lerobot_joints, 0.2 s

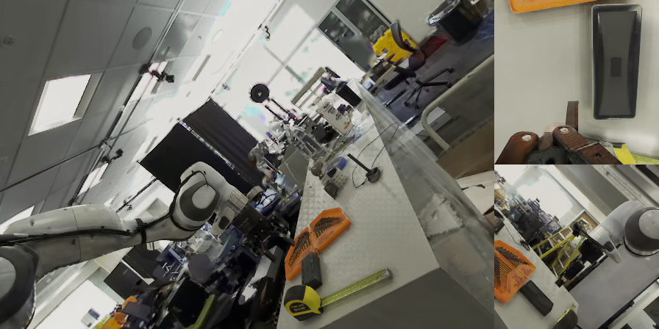R joints 43 13 -26 -112 7 122 155, 561 184 117, -2 0 -100, 60 -80 -1, 72. Camera 236 -531 408, 54 84 -7, 52 -40 -75
{"j1.pos": 42.6, "j2.pos": 13.1, "j3.pos": -25.9, "j4.pos": -112.2, "j5.pos": 6.9, "j6.pos": 122.3, "j7.pos": 155.2, "grip.pos": 82}

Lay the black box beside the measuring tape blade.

{"j1.pos": 42.2, "j2.pos": 17.3, "j3.pos": -25.3, "j4.pos": -114.2, "j5.pos": 9.3, "j6.pos": 129.0, "j7.pos": 153.0, "grip.pos": 82}
